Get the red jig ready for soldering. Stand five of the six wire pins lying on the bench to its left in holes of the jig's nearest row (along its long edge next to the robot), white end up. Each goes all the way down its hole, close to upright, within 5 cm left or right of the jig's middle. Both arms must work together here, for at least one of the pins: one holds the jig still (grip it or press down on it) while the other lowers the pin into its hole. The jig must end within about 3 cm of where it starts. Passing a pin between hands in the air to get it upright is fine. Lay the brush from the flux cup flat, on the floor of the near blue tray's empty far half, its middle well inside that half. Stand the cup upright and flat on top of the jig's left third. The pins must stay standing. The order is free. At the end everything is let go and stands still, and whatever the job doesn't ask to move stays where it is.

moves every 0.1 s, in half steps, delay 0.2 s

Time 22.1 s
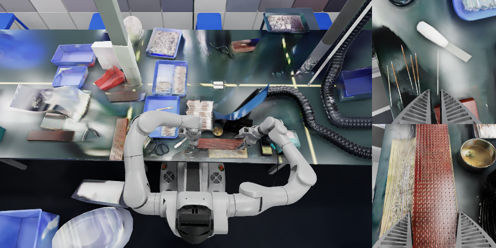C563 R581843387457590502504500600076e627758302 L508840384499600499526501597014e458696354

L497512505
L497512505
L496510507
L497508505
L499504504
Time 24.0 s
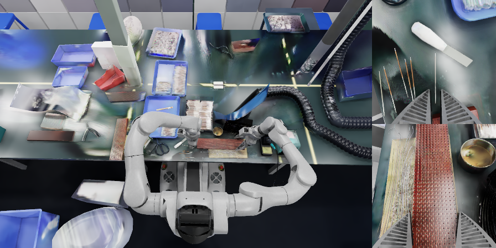C563 R581843387457590502504500600076e627758302 L506845385499600499526501597014e458699355

hold
L502502500
hold
hold
hold
hold
L500502500
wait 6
L500502500
hold
hold
hold
hold
hold
L500502500
hold
hold
hold
hold
L500502500500502500495
L500502500500502500495
L500502502500500500495
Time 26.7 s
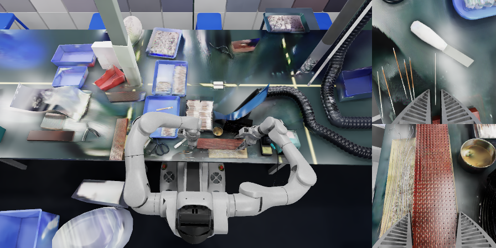C563 R581843387457590502504500600076e627758302 L507846385499600499526501596012e458700355

L500500502500500500495
L500500502500500500495
hold
hold
hold
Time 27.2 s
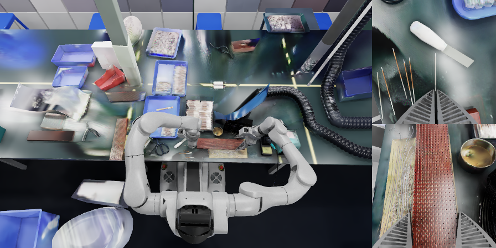C563 R581843387457590502504500600076e627758302 L506846385499600499526501596000e458699355

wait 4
L500492500
L500482500
L500470498
L503462497
L500474498
L500490498
L499496496
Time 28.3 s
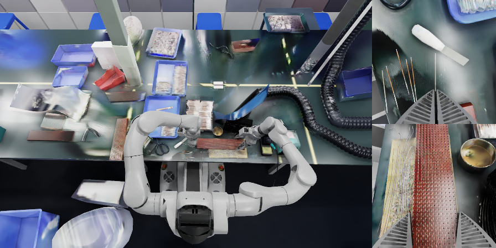C563 R581843387457590502504500600076e627758302 L507840386499600499527501596000e457696354

L499498494
L499498494
L501498496
hold
hold
hold
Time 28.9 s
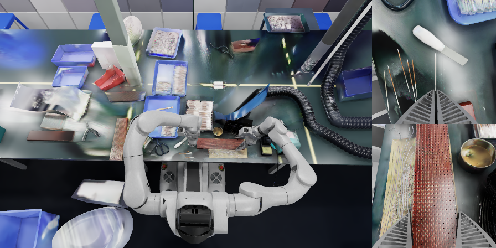C563 R581843387457590502504500600076e627758302 L507840385499600499527501596000e458696354

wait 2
L519500498500490500500
L538500495500482500500
L542504495502480500500
L536506496502482500500
L526506496500488500500
L521506497500490500500
L519506498500490500500
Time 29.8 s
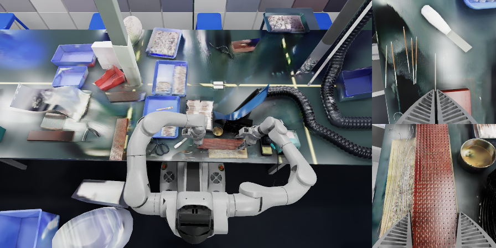C563 R581843387457590502504500600076e627758302 L516839384500600499511501599000e463699354

L515506497500492502500
L511506498
L506504499500498500508
L502502500500500500508
L500502500502500500507
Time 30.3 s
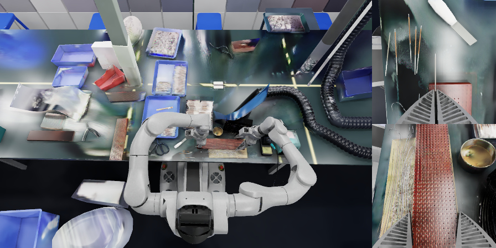C563 R581843387457590502504500600076e627758302 L519840384499600499505501600001e466701354

hold
hold
hold
L504502499
L508502500
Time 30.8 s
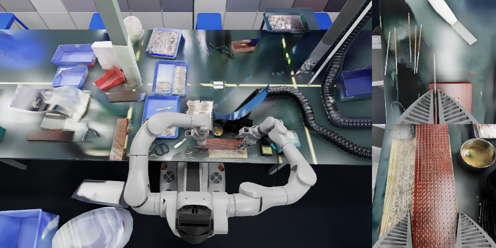C563 R581843387457590502504500600076e627758302 L519840384499600499505501600004e467701354

L512500501
L512500501
L508500500
L504500499500500500496
hold
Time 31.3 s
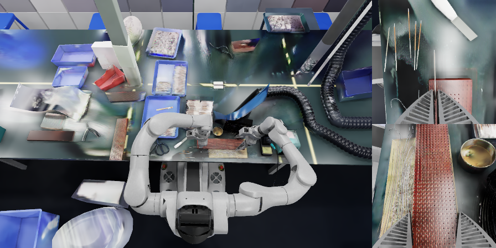C563 R581843387457590502504500600076e627758302 L521840384499600500506500600004e467702354

hold
hold
hold
L500500500500500500508
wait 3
L505474505503492486505
L508450508508486473500
L518446512512482468500
L531454507512480466500
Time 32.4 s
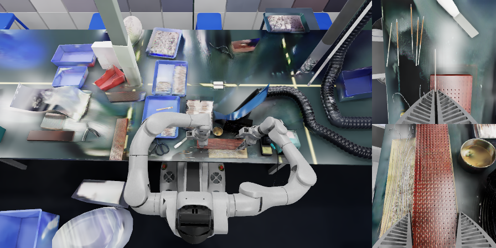C563 R581843387457590502504500600076e627758302 L523836384508600502501498600000e460701355

L536462504512482466500
L537466500510482465500
L537466498510482465500
L537466498510482465500
L538468497510480465500
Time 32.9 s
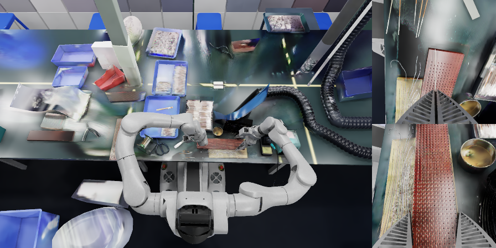C563 R581843387457590502504500600076e627758302 L532825385535592517482489598000e436701355

L536468494510480465500
L537474490510482465500
L539476493510482465500e444570493
L538484488508482465500e454582493
L539490484508482465500
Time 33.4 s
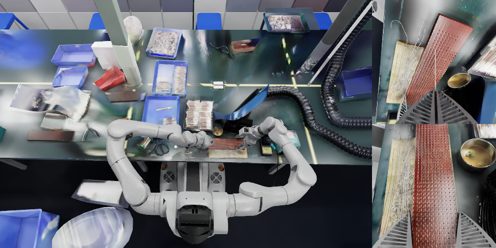C563 R581843387457590502504500600076e627758302 L541817385556575534463487592000e421712353

L539494482508482465500
L539498480508482465500
L540502479508482467500
L541506475508482467500
L528506478503490480500e512578493
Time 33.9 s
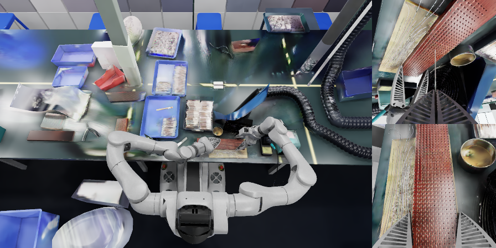C563 R581843387457590502504500600076e627758302 L550814384569552551445491583000e416733352

L521510480500492484500
L523502491507490479500
L524508485505490481500
L516510485501492488500
L511510490501496494500
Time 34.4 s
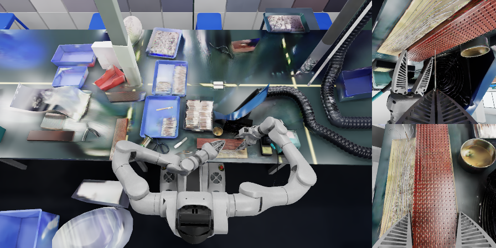C563 R581843387457590502504500600076e627758302 L557815381571536560436498577000e420751350

L505512495
L503510497
L505508497
L505508497
L504506499
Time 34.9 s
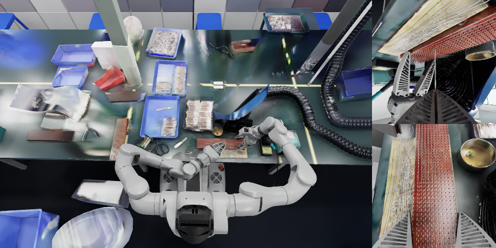C563 R581843387457590502504500600076e627758302 L558818380571534562435499576000e423757349

L502502499
L503500497
L501500496
hold
hold
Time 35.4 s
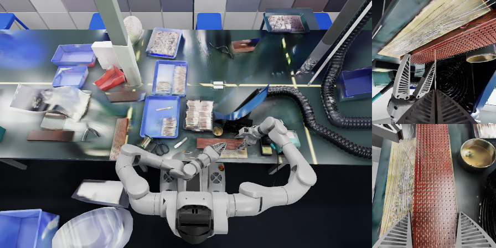C563 R581843387457590502504500600076e627758302 L558819380571534562434499576000e423758349

hold
hold
hold
hold
hold
L503502505
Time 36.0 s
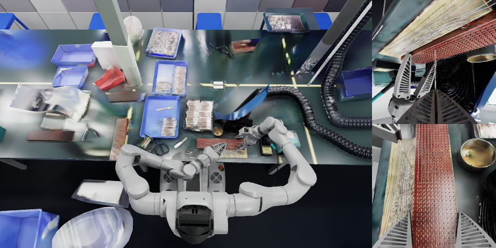C563 R581843387457590502504500600076e627758302 L558819379571534562435499576000e423759349

L504506507
L503504505
hold
L502500500
hold
L502500500
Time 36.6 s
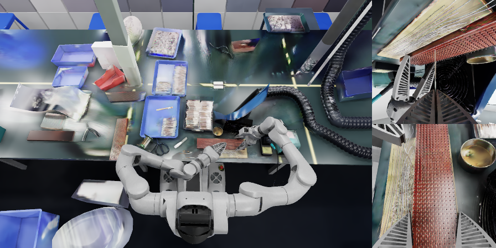C563 R581843387457590502504500600076e627758302 L559821380571534562435499576000e424759349

L504500501
L504500501
L502500500
hold
hold
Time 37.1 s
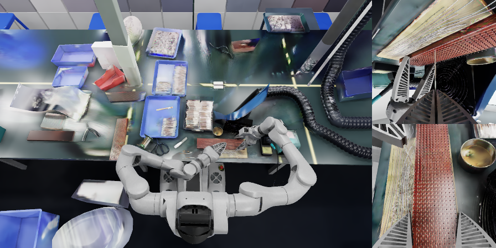C563 R581843387457590502504500600076e627758302 L559821380571534562435499576000e424759349

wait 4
L500498498
hold
L500500498
hold
L500502500
hold
hold
hold
L500504500
L500504500
L500504500
L500506498
L500506498
L500506498
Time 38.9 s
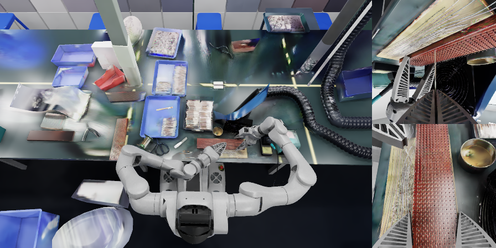C563 R581843387457590502504500600076e627758302 L559821380571533562435499576000e424760349

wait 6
L500502500
L500504500
L500506500
L500508500
L500504500
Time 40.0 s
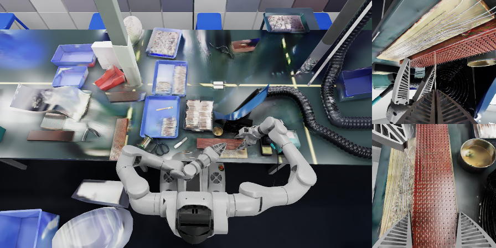C563 R581843387457590502504500600076e627758302 L559823380571534562435499576000e424760349

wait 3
L500500500
L500502500
hold
hold
L500502500500500498514
L500502500500500498508
hold
hold
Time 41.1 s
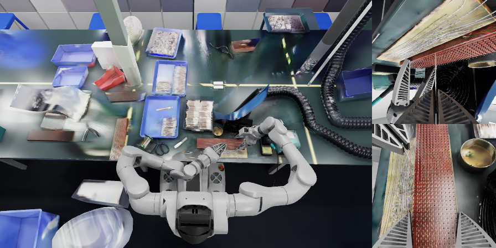C563 R581843387457590502504500600076e627758302 L559824380571533562435499576008e424761348

hold
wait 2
L493494494
L485488486
L483484486
L482484488
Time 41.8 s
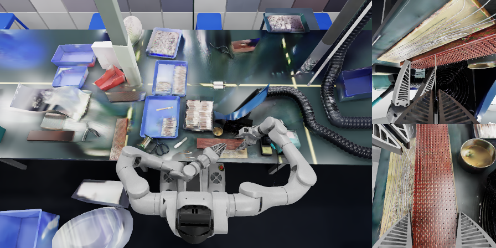C563 R581843387457590502504500600076e627758302 L558823379571533562435500576006e423759348

L470492487494508515506
L460500488491516529506
L453494497492518533500
L453496499492518533500
L455492500493518531500e472408504
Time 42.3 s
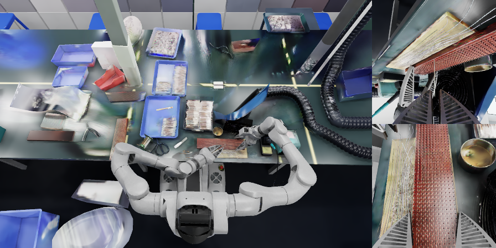C563 R581843387457590502504500600076e627758302 L550823375570548553442496581011e416748349

L455490500493518531500e479412501
L454496495492518533500
L455494498492518533500
L455494498492520533500
L455498500492520533500
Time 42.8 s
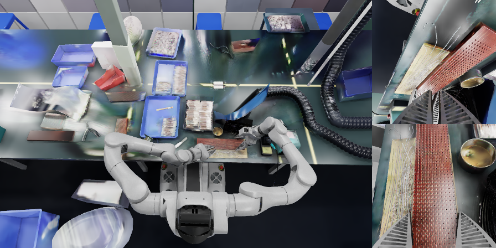C563 R581843387457590502504500600076e627758302 L539824372560571536458490590011e413726351

L453502499492518533500
L453504497492518533500e533448508
L454508495492520533500e539456509
L453516491490520533500
L453516491490518533500
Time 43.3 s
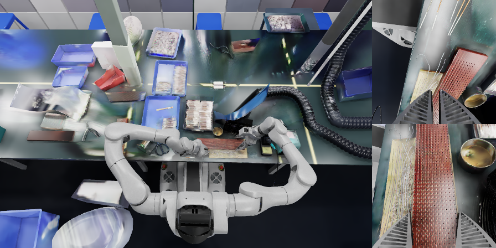C563 R581843387457590502504500600076e627758302 L527826370542589520477489597011e421710353

L453518491490518533500
L451522489490518533500
L450526493490520535500
L450526493490520535500
L454524493491518531500
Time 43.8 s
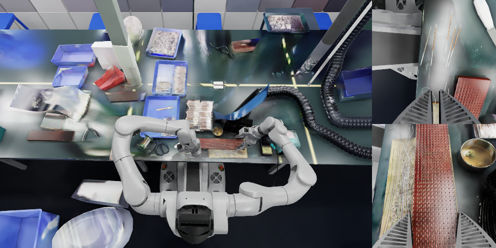C563 R581843387457590502504500600076e627758302 L515832368517598505495495600011e435702355

L473516494495512519500e567466493
L484518496497506512500e554466490
L497512503501504504500
L493516503501504504500
L496510501
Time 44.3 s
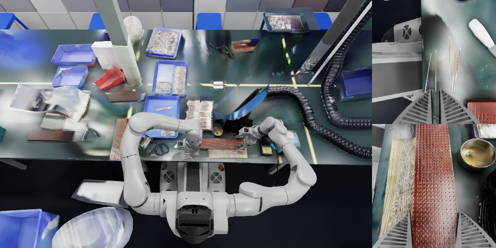C563 R581843387457590502504500600076e627758302 L508838366501600499505501600011e449699356

L499512498e522488495
L498514500e522486495
L506506499
L502508499
L500510498
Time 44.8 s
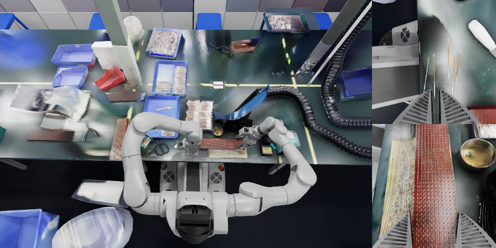C563 R581843387457590502504500600076e627758302 L507841367499600500506500600011e452698355

L500510498
L500510500
L500508500e511494496
Le511492496
L504496501
